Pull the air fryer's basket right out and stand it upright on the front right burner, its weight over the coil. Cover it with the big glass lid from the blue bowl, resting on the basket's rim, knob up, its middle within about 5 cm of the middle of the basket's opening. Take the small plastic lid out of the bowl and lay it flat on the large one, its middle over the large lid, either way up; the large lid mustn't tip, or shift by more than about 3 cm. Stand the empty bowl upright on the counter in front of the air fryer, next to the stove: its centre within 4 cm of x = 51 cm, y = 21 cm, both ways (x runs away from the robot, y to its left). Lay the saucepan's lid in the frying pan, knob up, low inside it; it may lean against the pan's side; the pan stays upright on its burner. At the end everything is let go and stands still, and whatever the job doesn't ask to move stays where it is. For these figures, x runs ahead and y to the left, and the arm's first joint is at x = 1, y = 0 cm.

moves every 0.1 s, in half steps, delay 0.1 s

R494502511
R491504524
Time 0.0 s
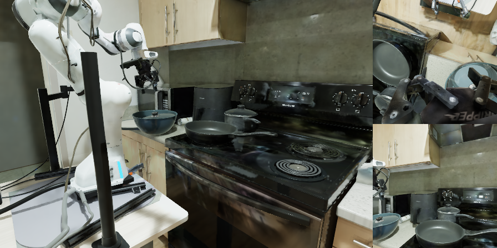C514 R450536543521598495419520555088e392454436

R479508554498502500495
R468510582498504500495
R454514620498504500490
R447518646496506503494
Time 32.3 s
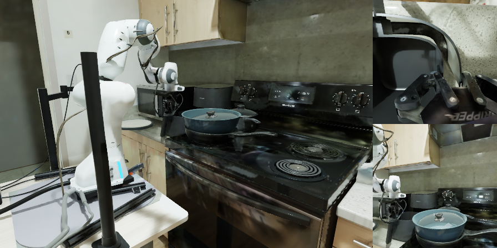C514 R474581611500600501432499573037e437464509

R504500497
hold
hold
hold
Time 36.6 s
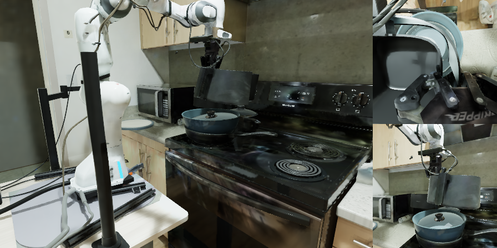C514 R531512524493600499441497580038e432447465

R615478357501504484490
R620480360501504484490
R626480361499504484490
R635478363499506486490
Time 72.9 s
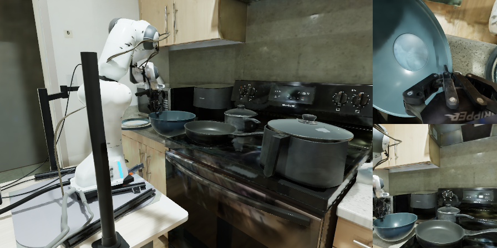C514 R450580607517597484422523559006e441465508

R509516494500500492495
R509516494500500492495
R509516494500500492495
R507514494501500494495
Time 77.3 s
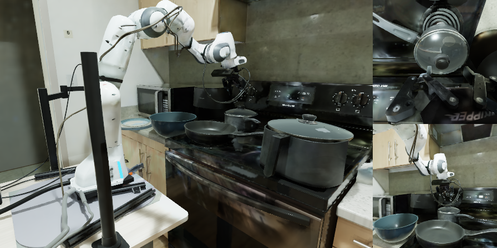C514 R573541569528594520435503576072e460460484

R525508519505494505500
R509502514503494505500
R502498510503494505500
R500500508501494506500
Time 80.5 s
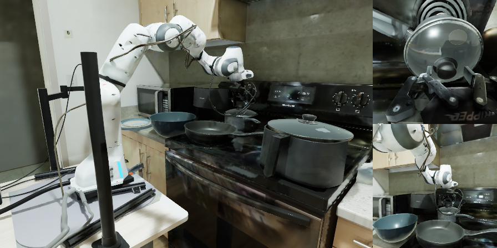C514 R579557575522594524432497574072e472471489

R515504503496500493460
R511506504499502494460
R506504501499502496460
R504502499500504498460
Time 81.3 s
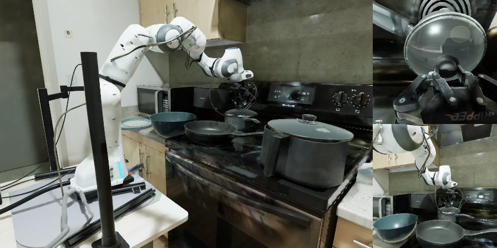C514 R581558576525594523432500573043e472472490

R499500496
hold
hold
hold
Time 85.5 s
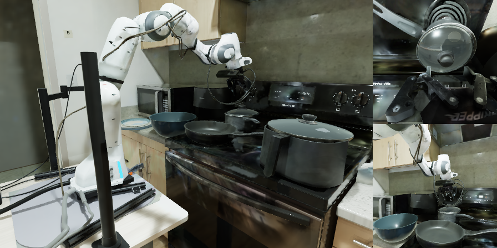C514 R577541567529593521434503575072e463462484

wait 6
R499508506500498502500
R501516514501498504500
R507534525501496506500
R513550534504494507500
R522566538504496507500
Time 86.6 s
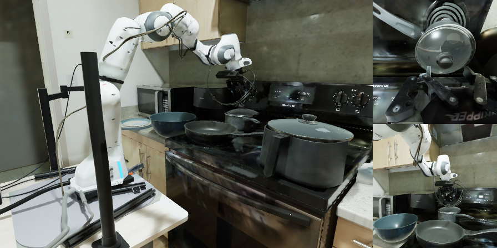C514 R576544568527594521434502575072e464463485

R529574539505496505500
R530568537505496503500
R529556533
R527542531504496497500
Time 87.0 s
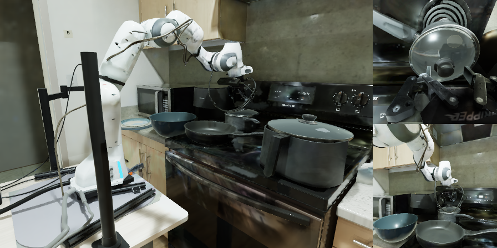C514 R578555571523595521434500575072e469468487

R524532528504496497500
R519518525503496495500
R519510521503496495500
R516504517503496495500
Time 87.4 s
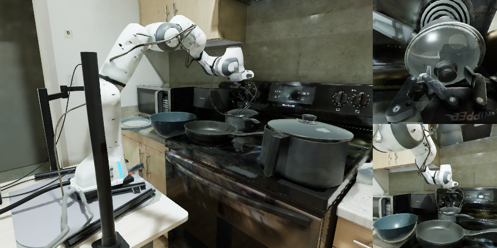C514 R580558573522595521434499575072e472471488

R513502516503496495500
R513500514503496495500
R513502514503496495500
R511504512501496496460
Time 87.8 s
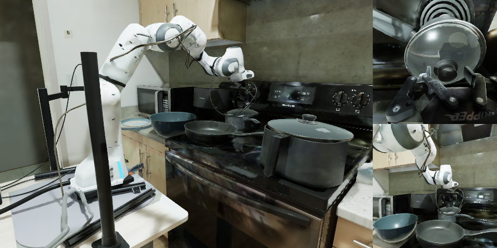C514 R580558573523595522434499575072e472471489

R508504509500496498460
R507504505500498498460
R504500501500500498460
R500504500500500500460
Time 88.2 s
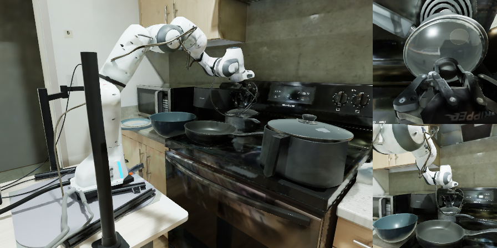C514 R582558575524594523432500574043e473472489

R498504498500500500460
R498504498500500502460
R498504498
R498504498
R498504498
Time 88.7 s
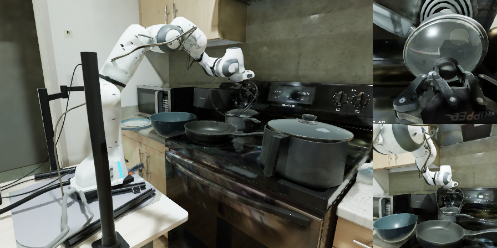C514 R582558575524594523432500574043e473472490

R498504498
R498502498
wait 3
R498490498
R498478498
R497458496
R497436496
R492408489
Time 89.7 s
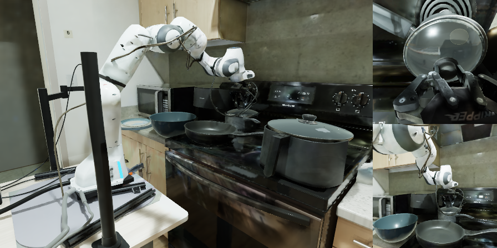C514 R581558574523595523433499574043e472471489

R486384482
R464384463
R445396442
R417424415
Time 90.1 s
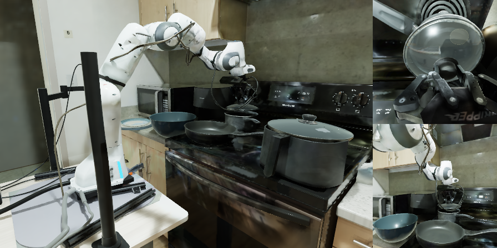C514 R580547573523594524433498574043e468467487

R391452392
R376470377
R367478373499500494490
R365480371498500492490
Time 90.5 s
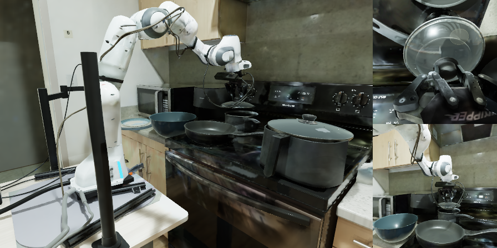C514 R568546559521595523432497574043e457458480

R363480371498500492490
R363480373500500492490
R367478373500500490490
R376486379500502490490
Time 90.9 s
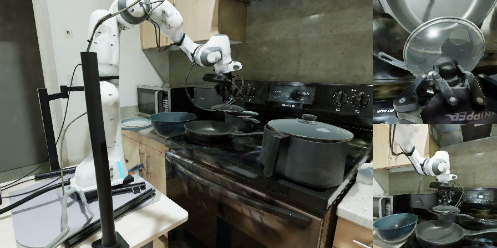C514 R550548543519595524432496573043e440449472

R384494383498502488490
R404508404498502490490
R422518422500500490490
R445532444500500490490
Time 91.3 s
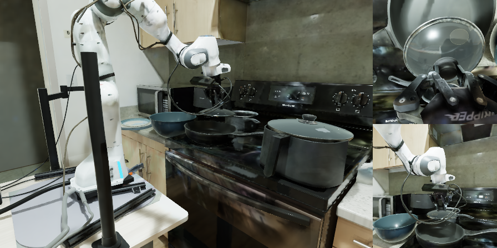C514 R536552529520595523433497574043e426446467

R461542459500500490490
R472554473500500490490
R480560482500500492490
R488566490500498492490
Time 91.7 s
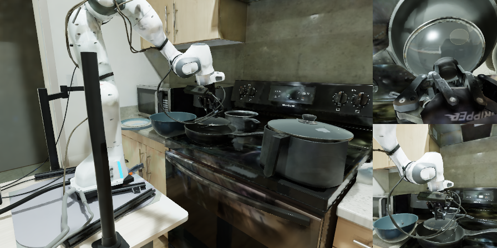C514 R531563523521595522433498574043e424446466

R493570495501498494490
R500560498501498494490
R502548502501498494490
R507530503500498492490
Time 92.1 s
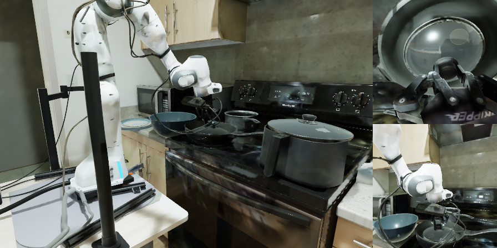C514 R529576522521595522433498574043e430447468

R507518505502498491490
R505502505502498491490
R500496502501498494490
R498494500
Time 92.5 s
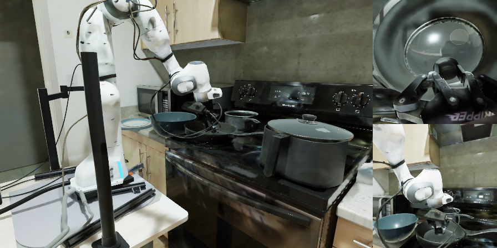C514 R530579522523595523433498574043e434447470

R498494500
R498494500
R498494500
R498494500
R498494498
R496496499
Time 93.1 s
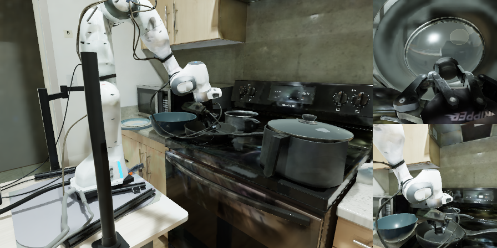C514 R530578523524594523433499574043e434447470

R495496497
R495496497
R495496497
R495496497
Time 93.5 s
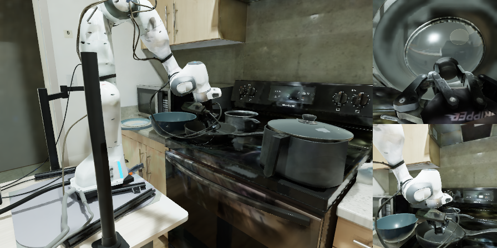C514 R530578523524594523433499574043e434447470

R495496497500500500533
R497496496500500500533
R498496498500500500533
R500496500500500500524
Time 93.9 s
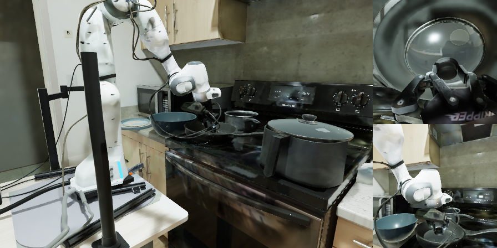C514 R529578522525594523433500574063e433447470

R497488496500500500512
R495480495
R487456488
R480436484
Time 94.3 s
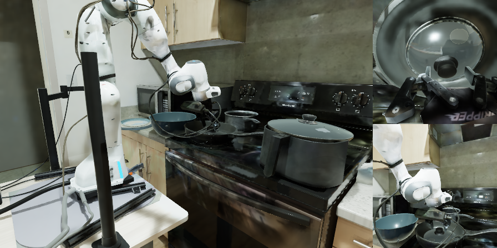C514 R530576522526594523432500573075e430447468

R472408475
R467390468
R466388466499504504500
R466396466498506502500
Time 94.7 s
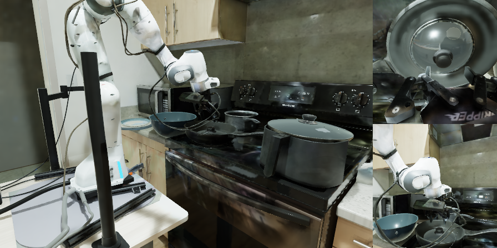C514 R526562520525594524430500572075e418446463

R473422471498506502500
R481446475498506502500
R488474482497506505500
R497492486497506505500
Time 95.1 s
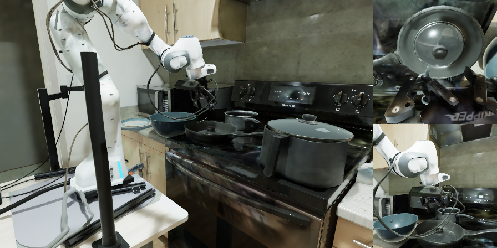C514 R522550517526593525430500572075e406447459

R502502491497506505500
R505504493497506505500
R505504493497506505500
R505502493497506505500
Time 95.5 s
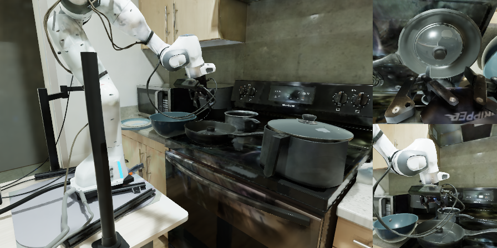C514 R522551516525594524431500572075e405447458

R505502497498506502500
R506500501
R507498503
R505498505
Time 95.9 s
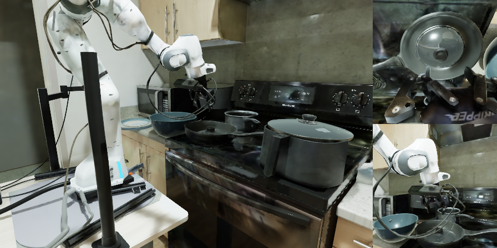C514 R522551515525594523433500574075e405447458

R505500505
R503502505
R503502504
R503504504
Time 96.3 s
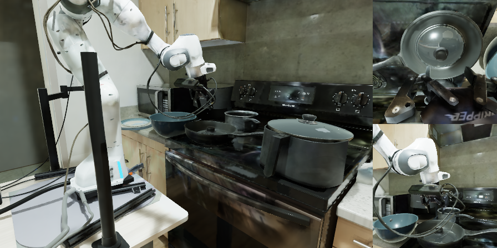C514 R522550515525594523433500574075e405447458

R502504502
hold
hold
hold
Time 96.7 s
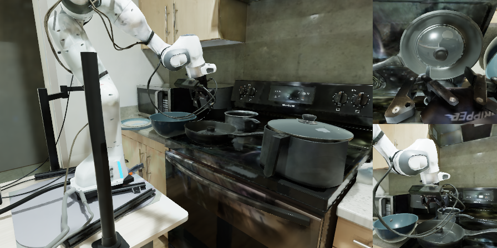C514 R522551516524594523433500574075e405447459

hold
hold
hold
hold
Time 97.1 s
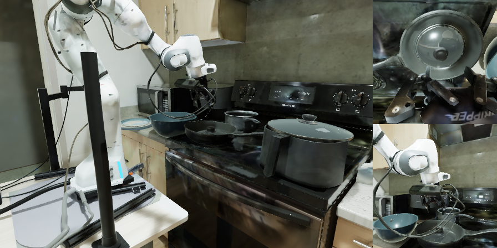C514 R523551516524594523433500574075e405447459

hold
hold
hold
hold
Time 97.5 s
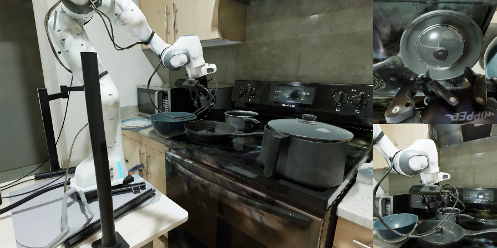C514 R523551516524594523433500574075e405447459

hold
hold
hold
hold
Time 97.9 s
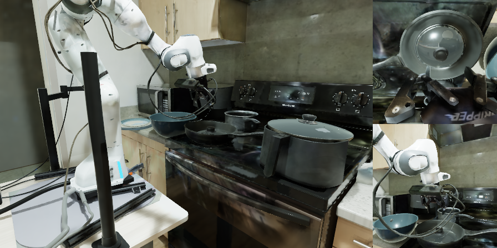C514 R523551516524594523433500574075e405447459

done
